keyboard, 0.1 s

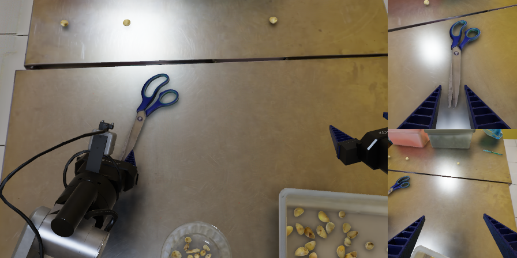R 302 632 291, -24 61 75, 96 4 27, 103. L -140 826 307, 19 59 78, 97 0 -23, 41. Camera 864, 2 92 40, 100 -2 0

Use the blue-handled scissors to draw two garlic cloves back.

L> a1 x1
